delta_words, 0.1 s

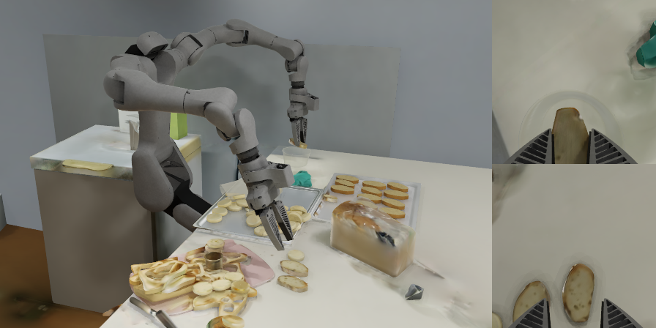R 101 674 1251, 38 92 -14, -49 7 -87, 46. L 236 699 2191, 6 100 -6, -64 -1 -76, 31. Camera 803, 0 34 94, 100 0 0

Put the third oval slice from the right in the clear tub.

R right 0 open 2 L left 3 down 49 tipaway 0 open 1
